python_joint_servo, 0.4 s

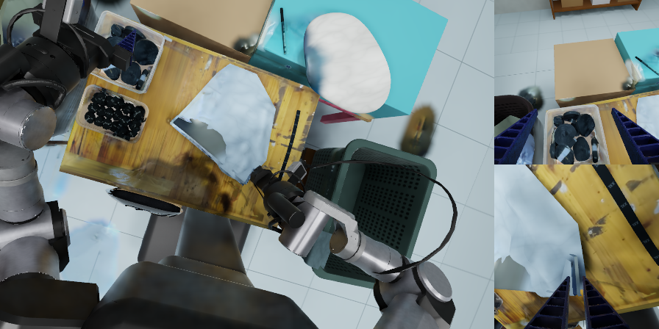R joints -35 -49 64 -127 -36 72 27, 221 -71 66, 17 24 -96, -58 -76 -29, 19. L joints -4 26 25 -126 41 75 99, 446 346 256, 80 -12 -58, -16 -99 -2, 103. Camera 286 99 871, -4 -17 -98, 31 -94 15
right.servo_j([-0.603, -0.857, 1.123, -2.224, -0.632, 1.254, 0.465])
right.gripper.move(0.019)
left.servo_j([-0.072, 0.459, 0.429, -2.193, 0.708, 1.305, 1.733])
left.gripper.move(0.103)

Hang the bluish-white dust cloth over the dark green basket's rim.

right.servo_j([-0.659, -0.684, 1.018, -2.159, -0.691, 1.480, 0.711])
right.gripper.move(0.012)
